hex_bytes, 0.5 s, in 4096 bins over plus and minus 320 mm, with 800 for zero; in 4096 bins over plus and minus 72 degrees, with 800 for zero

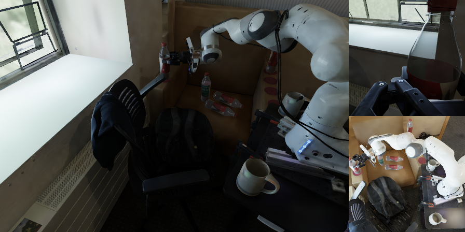R -60 520 1136, -100 4 -7, -7 -2 100, 63. Camera 588, 1 65 76, 100 -1 0

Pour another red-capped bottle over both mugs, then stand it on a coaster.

7FD802802800800800BD6
